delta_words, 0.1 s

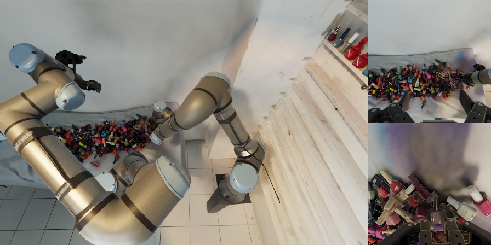R -222 1018 646, -26 96 9, 72 25 -64, 21. L -430 516 532, -5 87 49, 100 3 4, 87. Camera 1145, 0 82 57, 100 0 0

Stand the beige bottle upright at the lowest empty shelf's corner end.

R right 7 down 6 away 8 tipaway 0 close 1
